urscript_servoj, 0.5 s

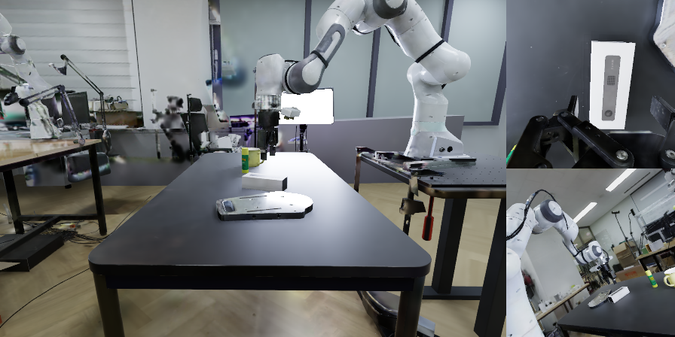R joints 3 39 11 -102 -9 140 40, 640 150 112, -1 1 -100, 36 93 1, 84. Camera 670 1098 289, 3 -97 -22, -100 -3 -1
servoj([0.0506, 0.6726, 0.1910, -1.7795, -0.1621, 2.4377, 0.6973])
rq_move(2)

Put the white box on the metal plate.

servoj([0.0857, 0.7803, 0.1588, -1.6825, -0.1796, 2.4462, 0.7368])
